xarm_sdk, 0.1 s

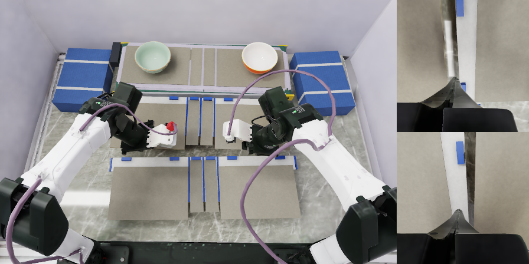R 294 -159 130, 1 40 -92, 100 -2 0, 0. L 299 173 131, -1 -40 -92, -100 1 0, 0. Camera 6 6 914, 41 1 -91, 2 -100 0
right.set_servo_cartesian([294.1, -159.1, 130.5, 179.8, -23.3, 88.7])
right.set_gripper_position(0)
left.set_servo_cartesian([299.1, 172.7, 131.3, 179.8, -23.6, -90.7])
left.set_gripper_position(0)

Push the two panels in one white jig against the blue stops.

right.set_servo_cartesian([295.0, -158.2, 107.6, 179.7, -23.7, 88.5])
right.set_gripper_position(4)
left.set_servo_cartesian([296.4, 171.9, 106.6, 179.9, -24.0, -90.7])
